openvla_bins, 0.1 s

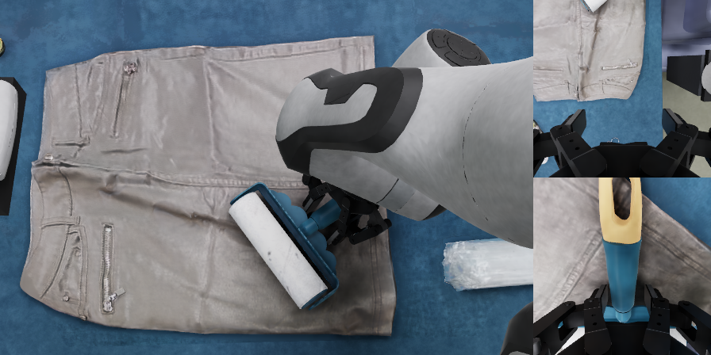R 77 55 877, -32 53 79, 59 76 -27, 43. L -247 27 579, 1 34 94, -1 94 -34, 85. Camera 869, 0 -34 -94

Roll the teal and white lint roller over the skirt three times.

128 128 128 128 128 128 8 128 128 128 128 128 128 255
